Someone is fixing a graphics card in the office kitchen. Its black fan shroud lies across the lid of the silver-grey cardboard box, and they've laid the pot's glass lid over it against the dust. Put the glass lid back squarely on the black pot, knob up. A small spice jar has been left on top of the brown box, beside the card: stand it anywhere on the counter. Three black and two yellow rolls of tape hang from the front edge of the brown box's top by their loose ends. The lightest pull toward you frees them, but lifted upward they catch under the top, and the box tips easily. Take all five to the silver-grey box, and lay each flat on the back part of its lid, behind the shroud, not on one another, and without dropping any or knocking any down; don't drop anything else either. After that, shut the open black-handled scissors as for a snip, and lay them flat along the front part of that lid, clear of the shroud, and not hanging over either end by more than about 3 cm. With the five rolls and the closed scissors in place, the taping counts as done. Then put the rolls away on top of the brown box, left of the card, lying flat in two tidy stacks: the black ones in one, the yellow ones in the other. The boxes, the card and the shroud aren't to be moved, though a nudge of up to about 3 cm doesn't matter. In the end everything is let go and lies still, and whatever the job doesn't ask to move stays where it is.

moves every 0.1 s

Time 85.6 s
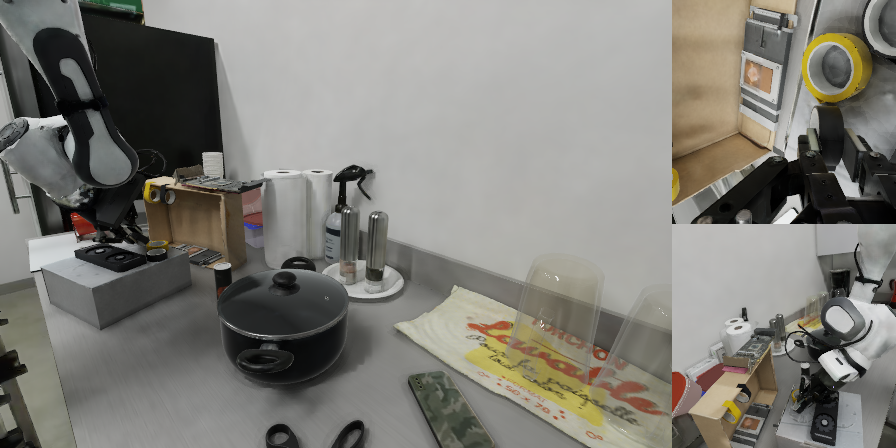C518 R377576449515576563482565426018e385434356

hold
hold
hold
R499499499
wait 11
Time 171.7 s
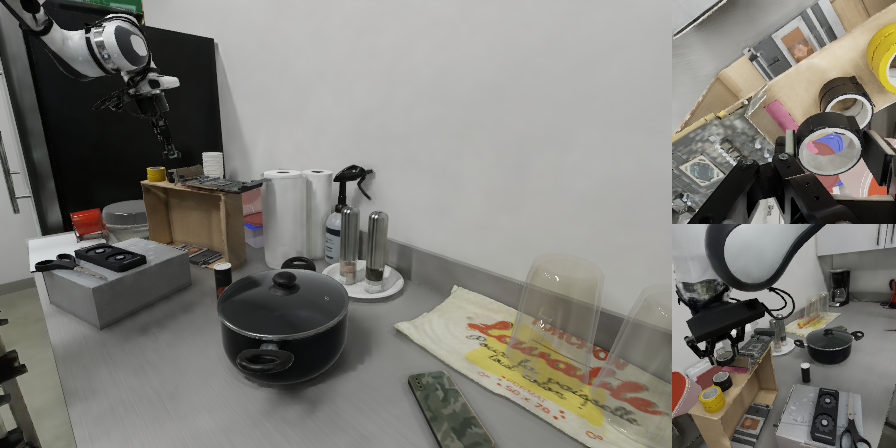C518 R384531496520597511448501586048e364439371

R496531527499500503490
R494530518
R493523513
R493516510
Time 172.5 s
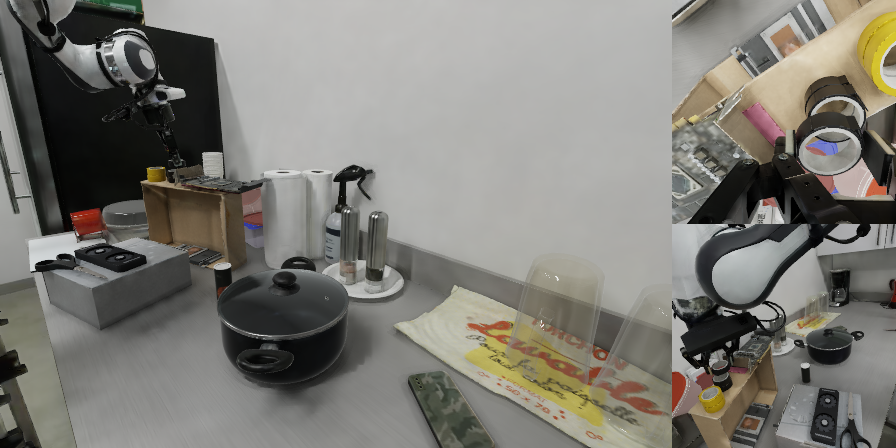C518 R384537500519598511448501586048e365446376

R493510506
R495508504
R498504503
hold
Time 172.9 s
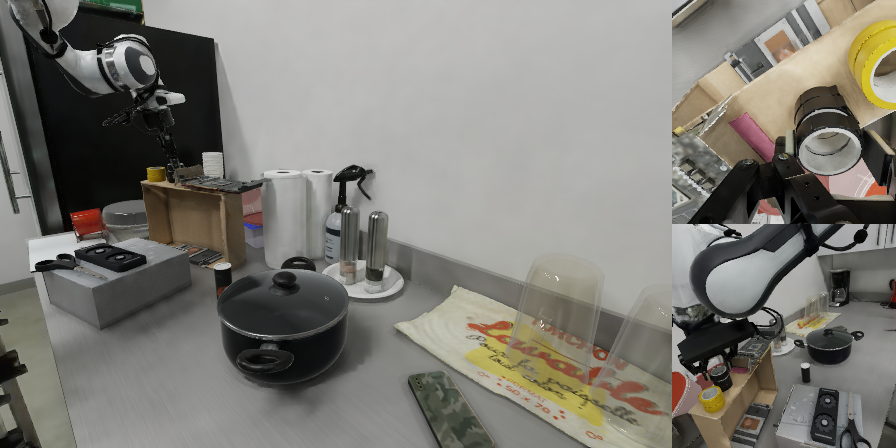C518 R382540501518598510448501585048e364448378

R501498500
R501498499
R500499498
R499500498
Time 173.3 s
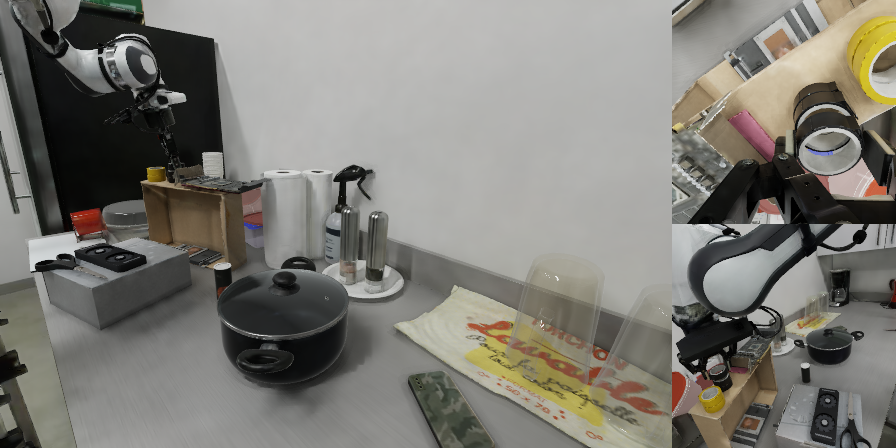C518 R382539502518598510448500586048e364448378

R499500498
R499500498
R499500498
R499500498
R499500498
R499500498
R499500498
R499500498
R499500498
R499500498
R500499498
hold
R500498499
R500498499
R500500499
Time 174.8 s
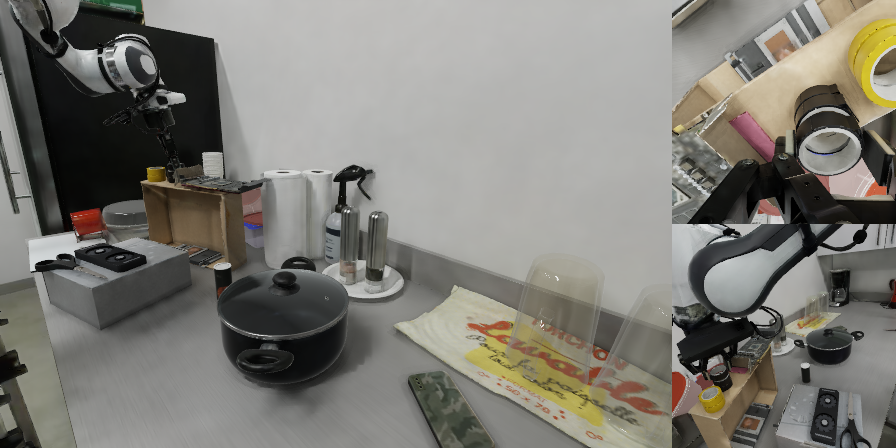C518 R382539501518598510448501585048e364448378

R500502499
R500504500
R499504501
R500503502
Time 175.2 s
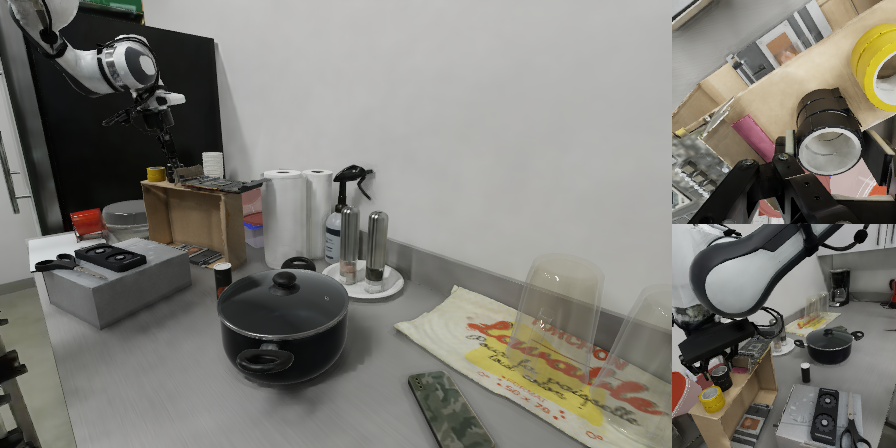C518 R382540501518598509448501585048e364448378

R500502503
R500502503501500500516
R500502503501500500516
R500492503501500500516
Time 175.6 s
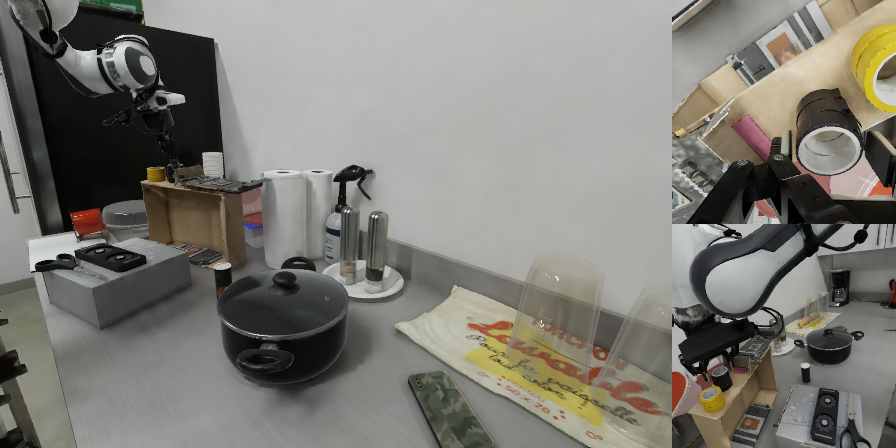C518 R382540501518598509448501585058e364448377

R500481503501500500511
R498467496501500500509
R496456489501501500508
R493456481500501500514
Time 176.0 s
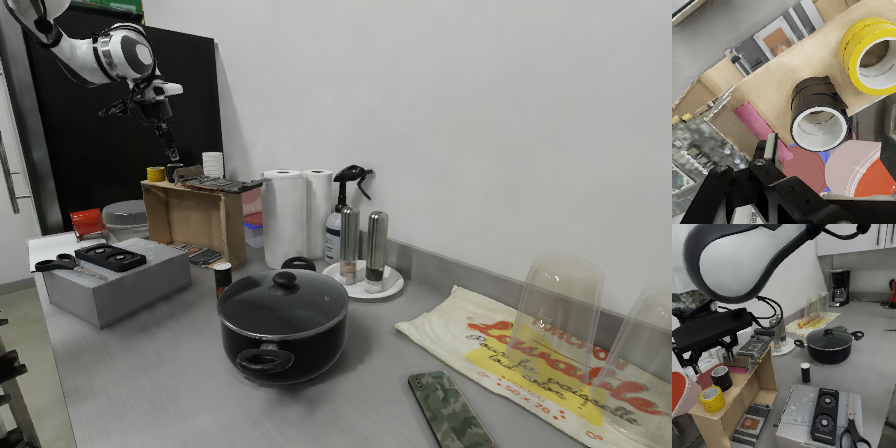C518 R381531501518598512448499585073e363444375

R491460474499500500508
R492471474498500500510
R494479476
R497490483
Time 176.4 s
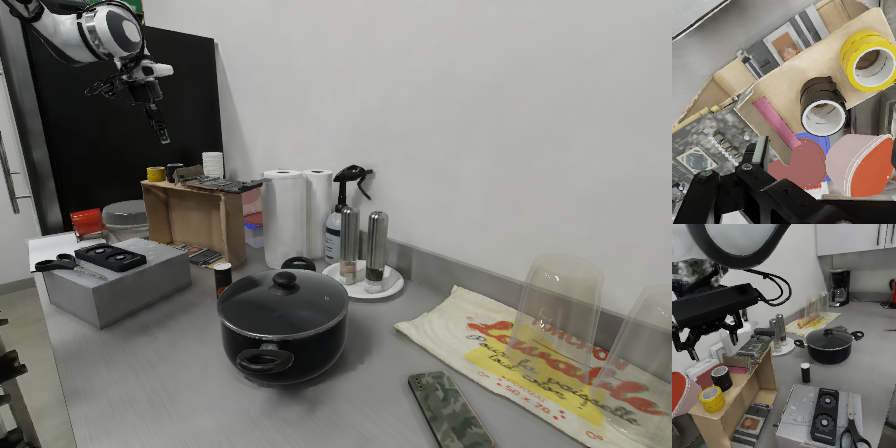C518 R378521496519598511447500585084e362437370

R499496488
R501500493
R501501496
R501500497
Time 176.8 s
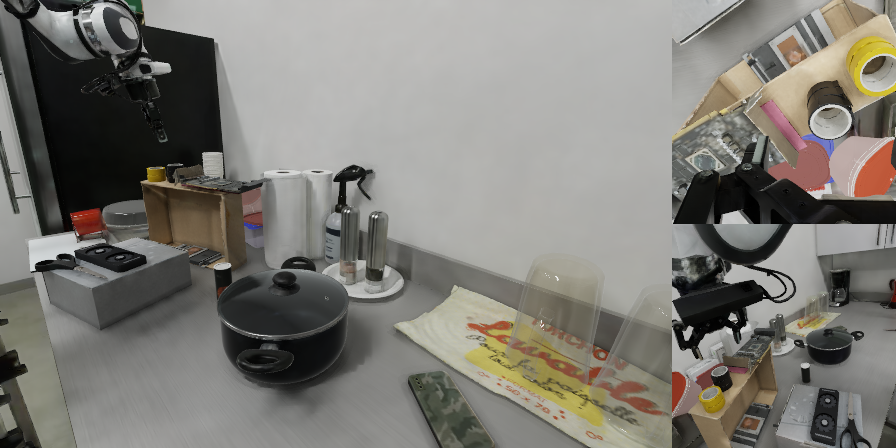C518 R378521494519598511447501585084e362435368

hold
hold
hold
hold
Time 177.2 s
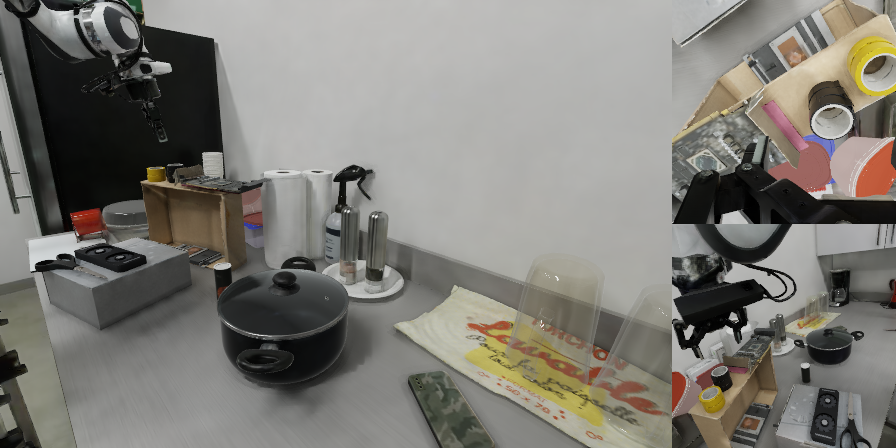C518 R379521494518598511448501585084e362435368

hold
hold
hold
hold
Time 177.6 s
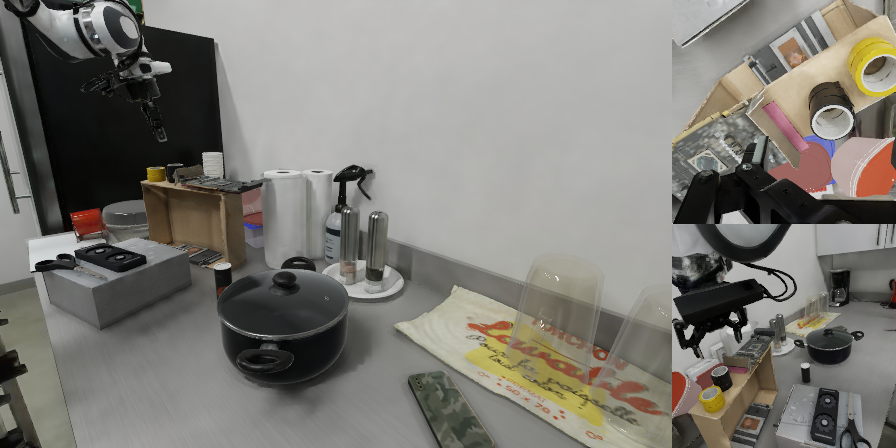C518 R378521493518598510448501585084e362435368

hold
hold
hold
hold
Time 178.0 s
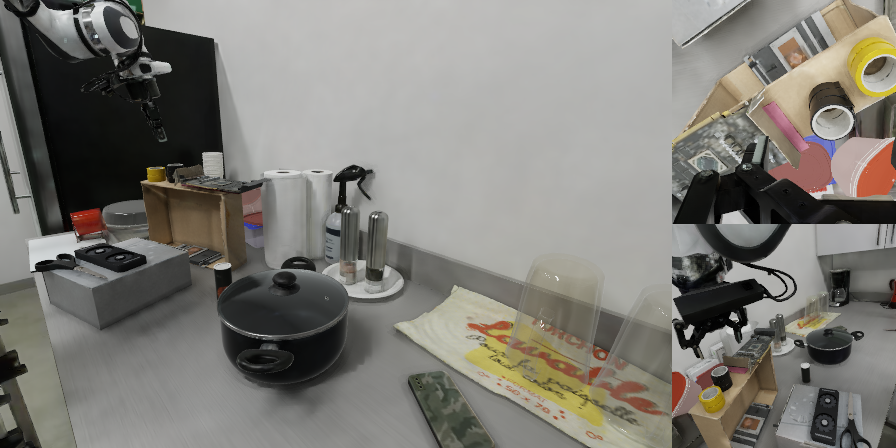C518 R378521493518598510448501585084e362435368

hold
hold
hold
hold
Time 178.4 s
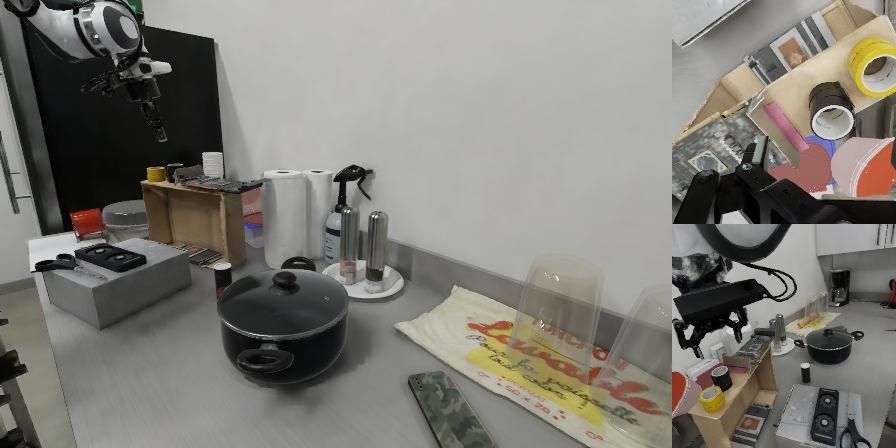C518 R378521493518598510448501585084e362435368

done
